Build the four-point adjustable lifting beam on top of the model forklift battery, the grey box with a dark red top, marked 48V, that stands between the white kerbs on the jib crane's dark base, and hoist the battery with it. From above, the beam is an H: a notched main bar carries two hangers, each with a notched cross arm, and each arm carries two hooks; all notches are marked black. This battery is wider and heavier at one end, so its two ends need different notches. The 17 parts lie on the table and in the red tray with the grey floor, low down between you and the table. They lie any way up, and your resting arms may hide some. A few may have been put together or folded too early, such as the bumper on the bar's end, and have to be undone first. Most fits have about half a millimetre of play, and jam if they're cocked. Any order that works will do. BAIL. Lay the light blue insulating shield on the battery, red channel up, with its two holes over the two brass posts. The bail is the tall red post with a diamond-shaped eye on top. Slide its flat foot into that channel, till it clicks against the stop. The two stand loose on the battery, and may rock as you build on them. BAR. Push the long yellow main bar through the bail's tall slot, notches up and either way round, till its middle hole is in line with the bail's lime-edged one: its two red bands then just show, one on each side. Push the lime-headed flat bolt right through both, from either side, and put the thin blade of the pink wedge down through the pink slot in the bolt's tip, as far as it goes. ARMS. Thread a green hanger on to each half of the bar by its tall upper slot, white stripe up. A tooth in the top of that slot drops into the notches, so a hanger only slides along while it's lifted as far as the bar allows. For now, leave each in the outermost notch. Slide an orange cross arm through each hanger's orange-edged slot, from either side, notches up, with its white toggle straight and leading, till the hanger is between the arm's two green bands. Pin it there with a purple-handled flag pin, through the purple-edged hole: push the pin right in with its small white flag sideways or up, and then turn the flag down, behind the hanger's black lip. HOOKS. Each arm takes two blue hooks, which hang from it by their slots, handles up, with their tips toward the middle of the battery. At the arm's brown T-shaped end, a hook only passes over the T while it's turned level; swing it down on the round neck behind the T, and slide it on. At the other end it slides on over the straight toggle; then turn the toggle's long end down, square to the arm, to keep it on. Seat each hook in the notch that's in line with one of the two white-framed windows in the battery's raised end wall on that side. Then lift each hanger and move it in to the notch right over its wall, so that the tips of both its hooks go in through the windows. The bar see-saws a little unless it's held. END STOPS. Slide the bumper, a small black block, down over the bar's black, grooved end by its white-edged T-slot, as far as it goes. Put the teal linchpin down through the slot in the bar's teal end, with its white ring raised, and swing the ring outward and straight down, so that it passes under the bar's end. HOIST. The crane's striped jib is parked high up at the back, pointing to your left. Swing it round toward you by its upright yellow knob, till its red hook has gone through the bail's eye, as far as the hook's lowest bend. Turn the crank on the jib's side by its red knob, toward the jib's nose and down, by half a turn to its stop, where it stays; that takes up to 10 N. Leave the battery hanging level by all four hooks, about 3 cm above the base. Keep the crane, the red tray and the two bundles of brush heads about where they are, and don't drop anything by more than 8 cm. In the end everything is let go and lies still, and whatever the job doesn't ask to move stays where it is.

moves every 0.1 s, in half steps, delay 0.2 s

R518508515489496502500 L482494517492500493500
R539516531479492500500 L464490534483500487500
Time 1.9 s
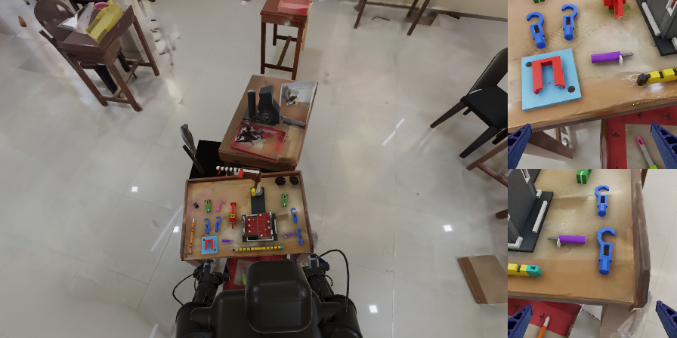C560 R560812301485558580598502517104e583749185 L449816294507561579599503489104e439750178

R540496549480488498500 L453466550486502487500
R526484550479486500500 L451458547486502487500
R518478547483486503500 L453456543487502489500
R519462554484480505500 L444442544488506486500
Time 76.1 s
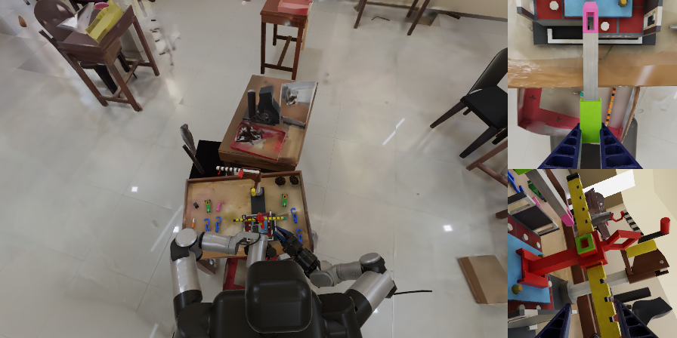C560 R522799332425504566518405526040e611743274 L503801306501597524600497507017e437732297

R508504509517486493500e499508494 L504502507
R511504515525480490500 Le502474508
R513504527522484490500 Le503468510
R509504523512490493500 L500498504
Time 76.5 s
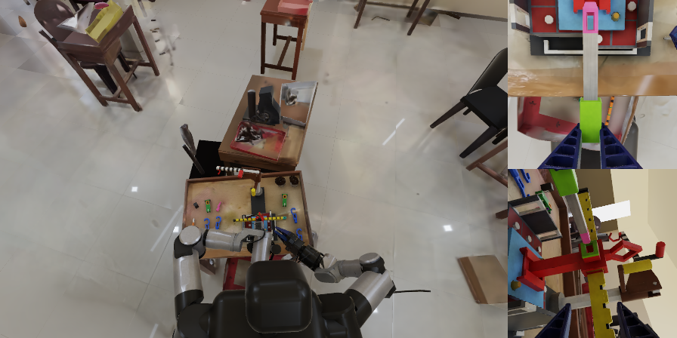C560 R523800332417500556509401514040e611744275 L505801309500597524600498507017e441729298

R506502518509492495500
R504500514507494496500
R504500514505496497500e498506497
R503500512505496497500e499508494 Le503476505
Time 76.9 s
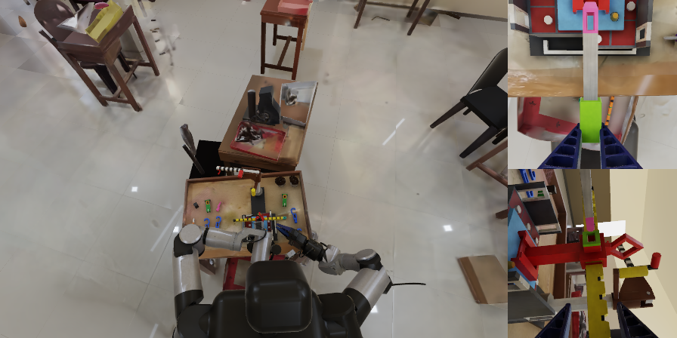C560 R524800336413500550504400506040e608744278 L505801310500597525600499506017e441726299

R506500515506496499500 Le501474506
R504500511506496499500 L498498504
R502500508
hold
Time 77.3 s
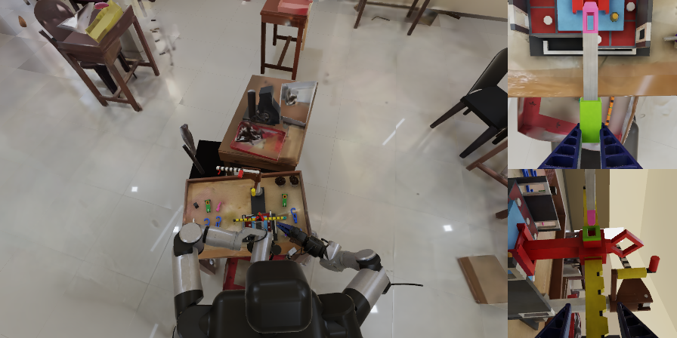C560 R525800339412499547502400502040e608744278 L505801310500597525600499506017e441723300

hold
hold
hold
hold
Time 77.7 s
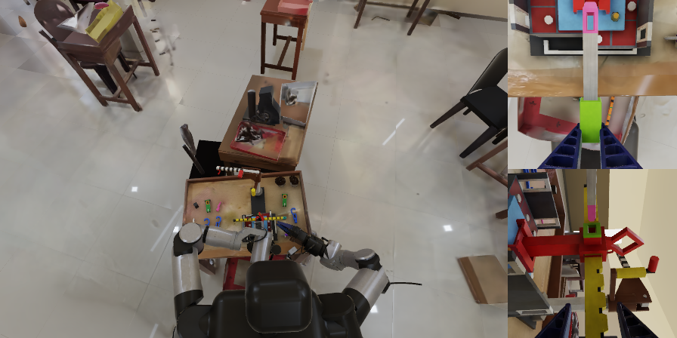C560 R525800339411499546502400501040e607745278 L505801310500597525600499507017e441723300

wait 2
R484500512 L501500506
R470500520 L501498513
R473496520 L501498513499500498490
R481496515499500498500 L500498507
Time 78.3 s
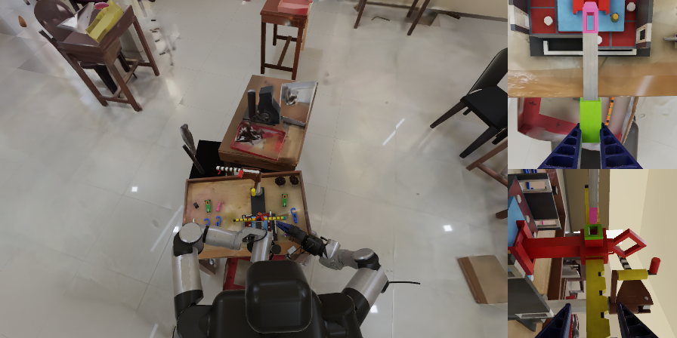C560 R523800340411499546502400501040e606745279 L505801310500597524600499506017e441723300

R483498514
R482496513
R485498511
R490500510
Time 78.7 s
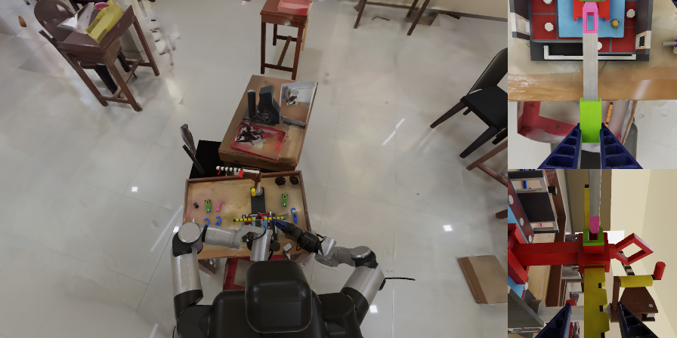C560 R519800343411500545501400501040e604745281 L505800312500597524600498507017e441722300

R492500509
R492498509
R491498508
R491498508
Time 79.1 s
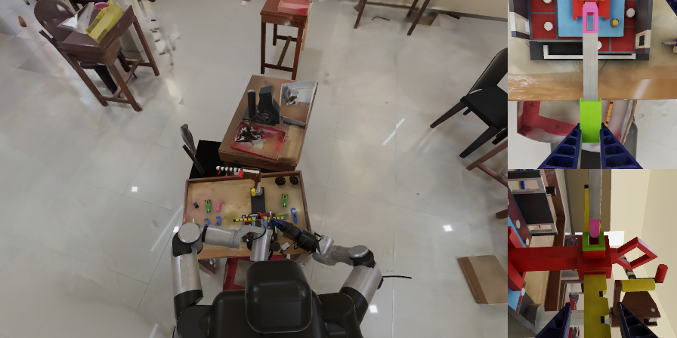C560 R516800344411500545501400501040e602746282 L505800312500597524600498506017e441722300

R494498506500500500461
R499498505500500500461
R502500503500500500475
R501500502500500500482
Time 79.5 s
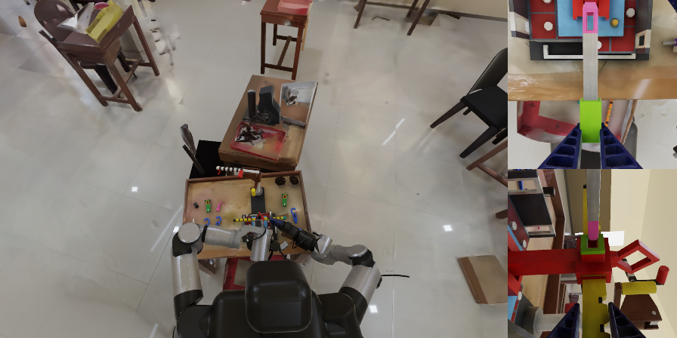C560 R515800345411500545501400501023e601746282 L505800312500597524600498506017e441722300

R501500502500500500482
R501500502500502500482
hold
hold
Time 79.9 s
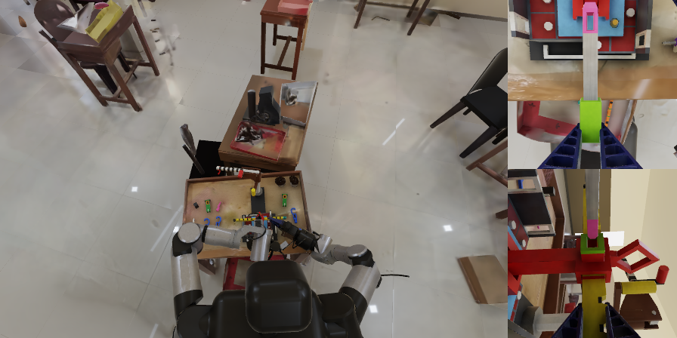C560 R515800345411500545501400501020e601746282 L505801312500597524600498506017e441722300

hold
hold
L500500504
L501498509
L500498512498500501490
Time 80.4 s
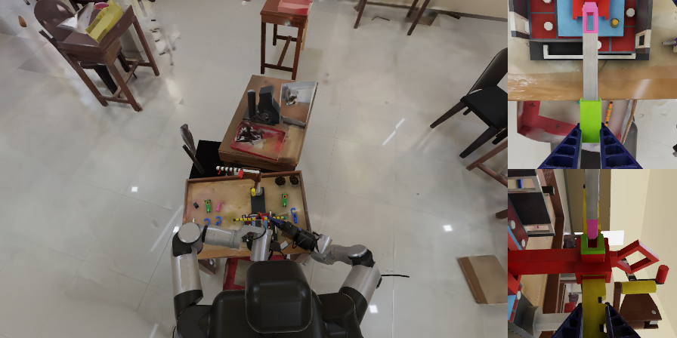C560 R515800345411500545501400501020e601746282 L505801312500597524600498506017e441722300

L501498509
L502498511
L502498511
L501498513
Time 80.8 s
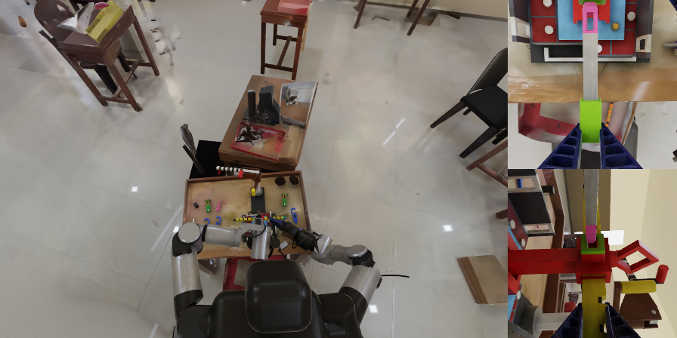C560 R515800345411500546501400501020e601746282 L505801313500597523600498506017e441722300

L502498511
L500498512
L498498513
L499498514
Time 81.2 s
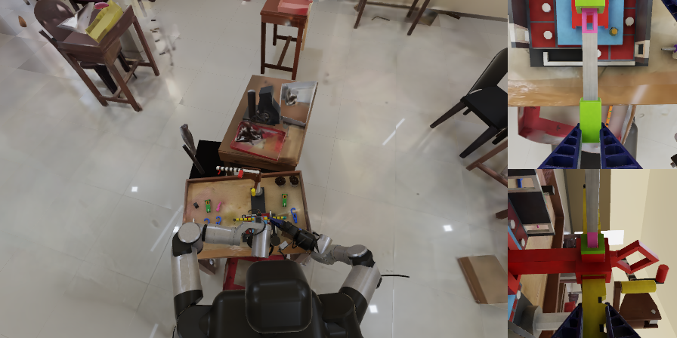C560 R515800345411500546501400501020e601746282 L505800315500597523600498506017e441722300

L500498512
L500498512
L498500513
L499500514
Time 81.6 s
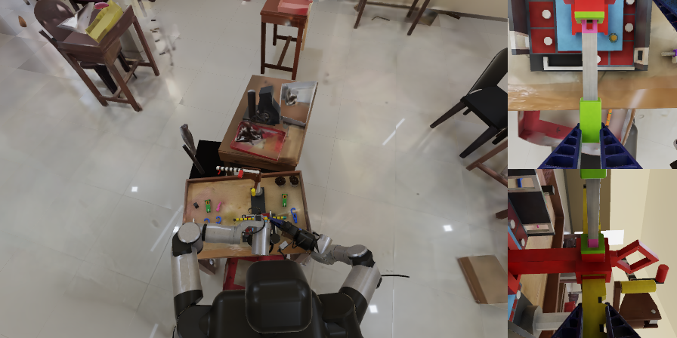C560 R515800345411500546501400501020e601746282 L505800317500597523600498506017e441722300

L499498510
L499498510
L498498513
L499498514
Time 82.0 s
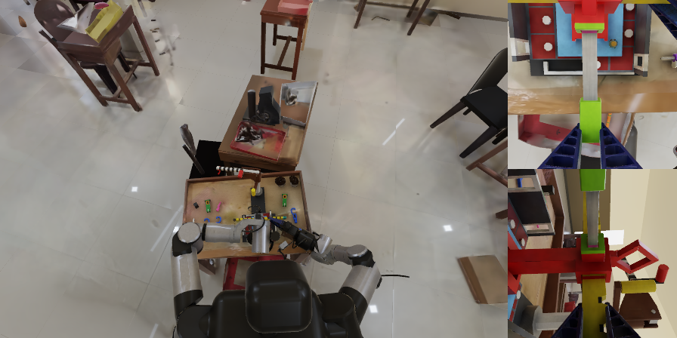C560 R515800345411500546501400501020e601746282 L505801318500597523600498506017e441722300

L499498510
L500498512
L497500515
L498498520
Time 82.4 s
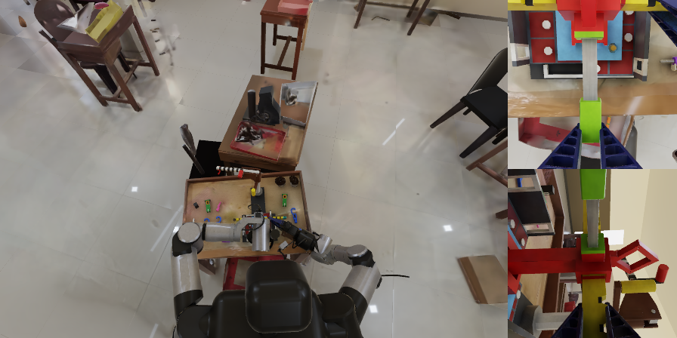C560 R515800345411500546501400501020e601746282 L505801320500597522600498506017e441722300

L500500500500500500490
L500500500
hold
hold
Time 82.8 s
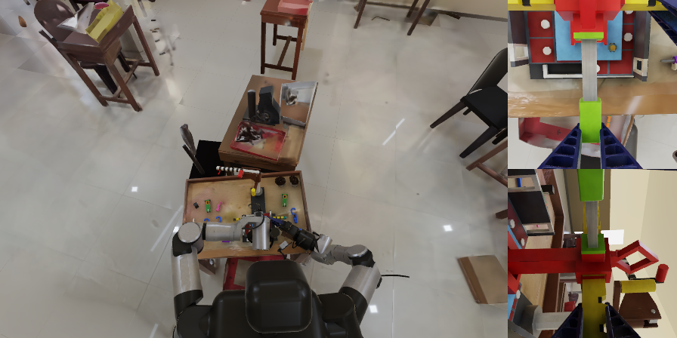C560 R515800345411500546501400501020e601746282 L505801320501598521600498505017e441722300

hold
L499496498494500501490
L499492494488500500490
L499494498491500501490
L499498498
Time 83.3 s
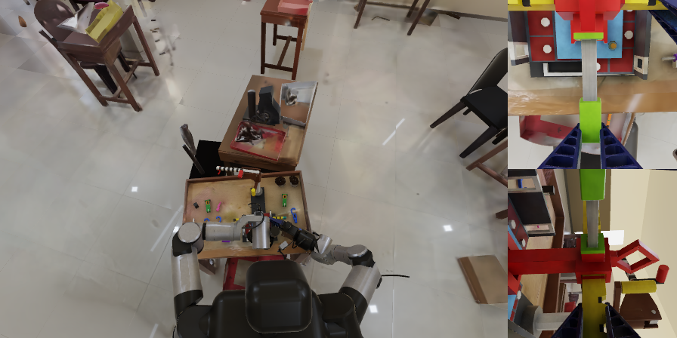C560 R515800345411500546501400501020e601746282 L505801320501598519600498505017e441722300

hold
hold
hold
L499498503
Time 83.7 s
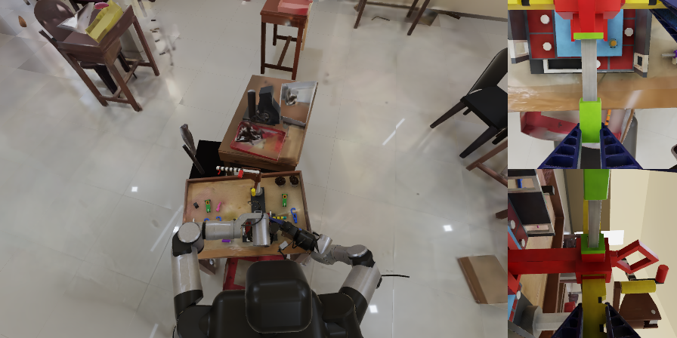C560 R515800345411500546501400501020e601746282 L505800320501599516600499505017e441721300

L500500507
L497500511
L499500510
L500500500
L500500500500500500490
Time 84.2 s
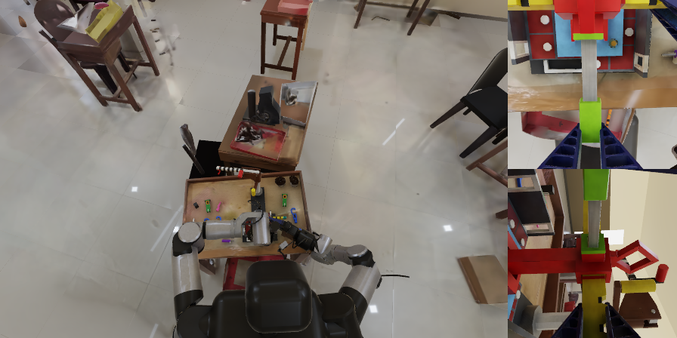C560 R515800345411500546501400501020e601746282 L505800320500599515600499505017e442721300

hold
hold
hold
hold
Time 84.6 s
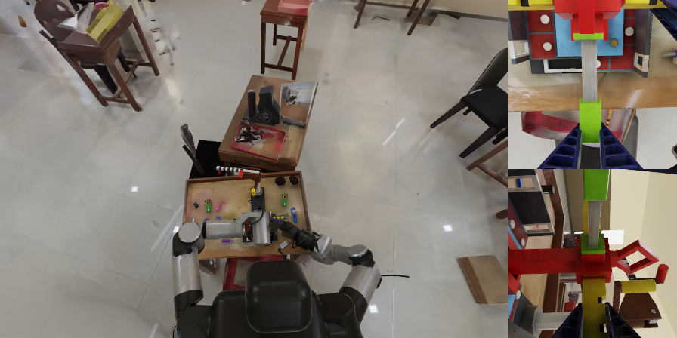C560 R515800345411500546501400501020e601746282 L505800320500599515600499505017e442721300

L499498498498500501490
L499498494498500504490
L500498496
L501498497
hold
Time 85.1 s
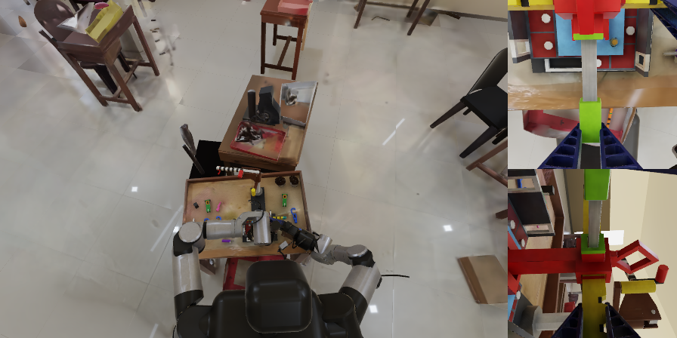C560 R515800345411500546501400501020e601746282 L505800320499599515600500505017e442721300

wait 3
L501500502
L500500507
L499500510
L499500510
